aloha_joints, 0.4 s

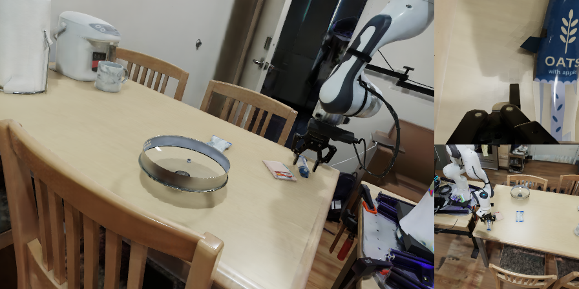R joints -35 23 -2 -152 6 176 34, 319 -254 11, 1 -1 -100, 97 24 1, 63. Camera 295 729 363, 31 -88 -37, -87 -42 27
[-0.617, 0.403, -0.029, -2.648, 0.106, 3.068, 0.599, 0.70]

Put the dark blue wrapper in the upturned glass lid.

[-0.606, 0.398, -0.036, -2.648, 0.107, 3.050, 0.601, 0.17]
